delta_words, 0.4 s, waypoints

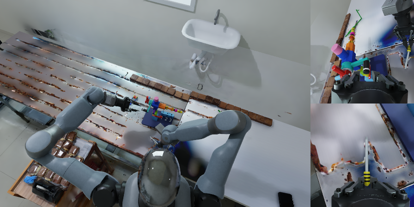R 56 1213 480, -15 98 15, 72 1 69, 14. L -84 1007 648, 78 62 13, -28 52 -80, 29. Camera 1229, 1 83 56, 100 -2 0

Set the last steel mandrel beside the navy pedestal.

R right 13 up 47 away 16 tipaway 7 ccw 7 tipright 2 close 13 L right 0 open 1
